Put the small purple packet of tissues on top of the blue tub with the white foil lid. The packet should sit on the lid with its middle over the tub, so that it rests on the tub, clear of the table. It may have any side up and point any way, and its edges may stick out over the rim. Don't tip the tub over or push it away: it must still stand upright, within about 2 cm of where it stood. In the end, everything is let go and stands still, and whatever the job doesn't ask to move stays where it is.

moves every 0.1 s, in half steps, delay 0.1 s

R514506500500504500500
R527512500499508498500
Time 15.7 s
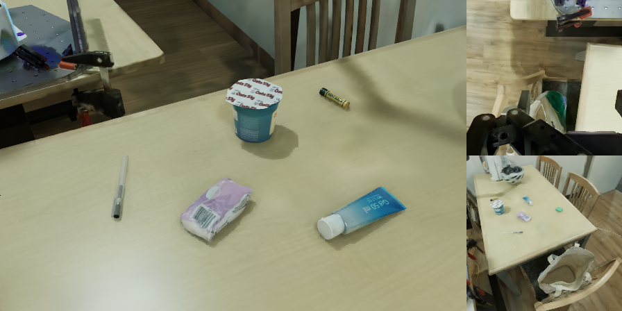C541 R377525370478597512583512554088e361446476

R564530501496518498500
R599546501495526496500
R632564502492534496500
R648576505492540496500
R654582506492544496500
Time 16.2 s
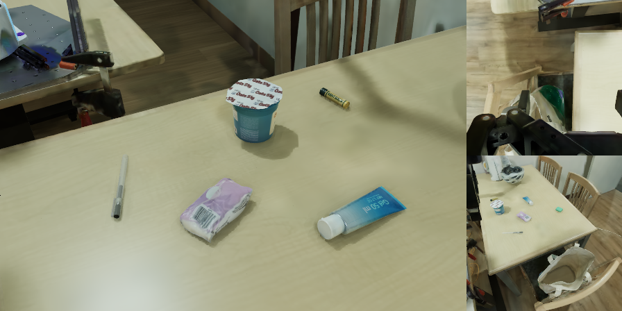C541 R394532370481597512591513540088e364445472

R656584505492546496500
R653584504494546495500
R652586503494546495500
R650588504494546495500
R650588501494548495500
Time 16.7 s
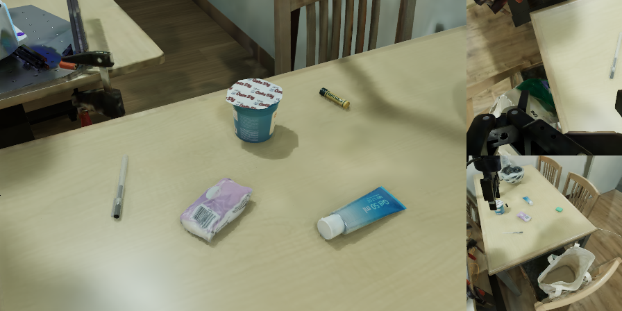C541 R423547371486599510598512514088e372442461

R650588501494548495500
R654588499494548495500
R654590499495548493500
R655594498495546493500
R653598497497546495500
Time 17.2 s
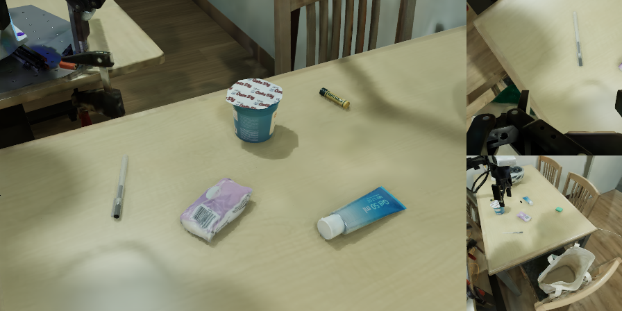C541 R450564372492599507599509485088e383443446

R650602497497548495500
R645608493497548495500
R640614489493546497500
R630618489493544497500
R624622488493542497500
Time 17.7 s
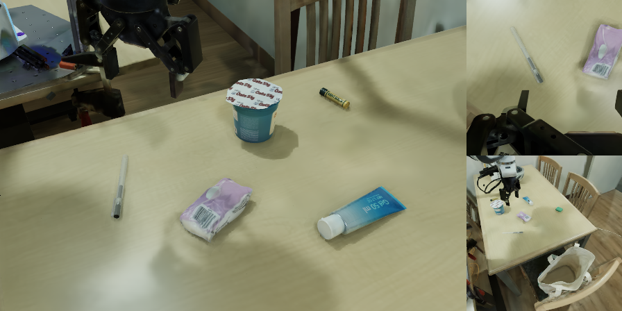C541 R476583374498600505590504457088e398450429

R605616489493538497500
R590610485494536499500
R566594482493530500500
R550578481493524500500
R532552482494516502500
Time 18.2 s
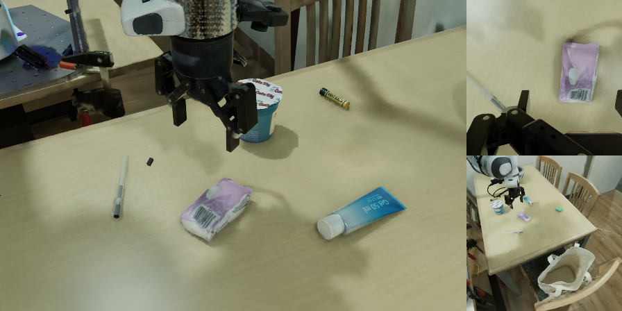C541 R491603374500600503580502440088e412461418

R520532483496510501500
R511514485496506501500
R505504487496504501500
R502500489
R500500490
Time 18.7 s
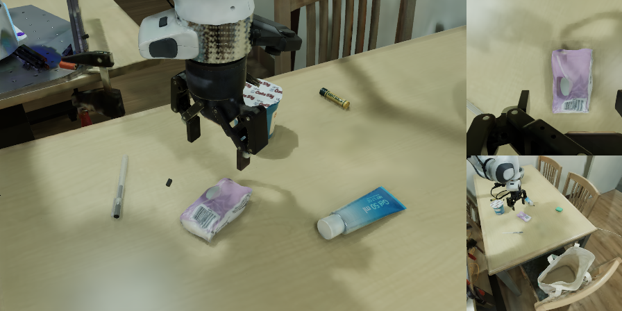C541 R494607373500600502577501437088e416465416

R499500491
R498502494
hold
hold
hold
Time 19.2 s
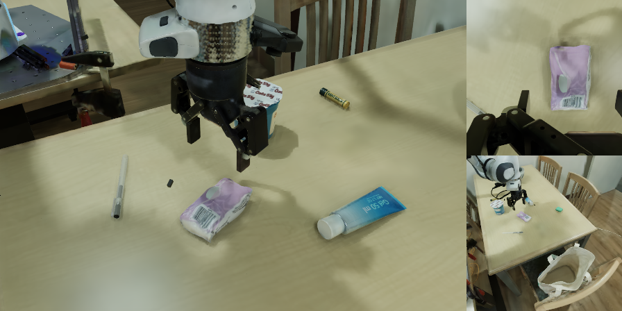C541 R494607372500600501577501436088e416465416

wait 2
R504508499
R508514497500496500500
R514534495
R520550493500494500500
R519566496
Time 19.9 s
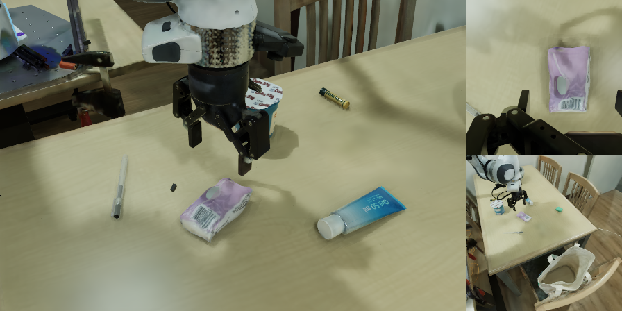C541 R495610372500600500578500437088e418468415

R518578497
R513578501
R510574500
R509560499
R508546497
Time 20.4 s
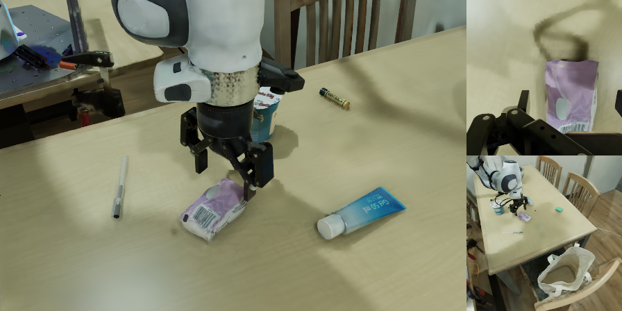C541 R496624372499600500579501438088e424475412

R507530495
R505516497
R503506498
hold
hold
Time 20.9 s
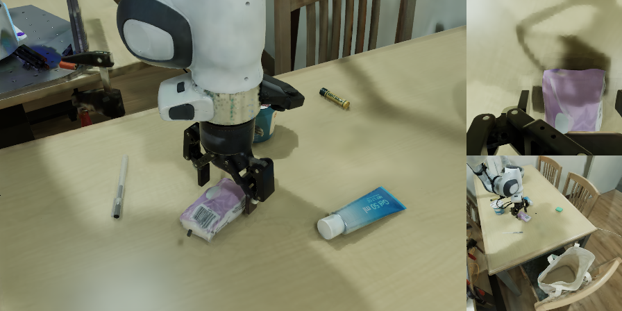C541 R497628372500600501579501438088e426479410

hold
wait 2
R500500500500500500460
R500500500500500500460
R500500500500500500460
R500500500500500500460
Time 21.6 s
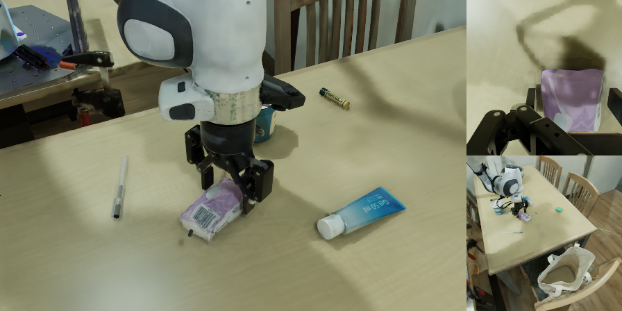C541 R497628372500600500579500438067e426479410

R500500500500500500460
R500500500500500500460
R498500501500500500460
R498500501500500500460
R498500501500500500460
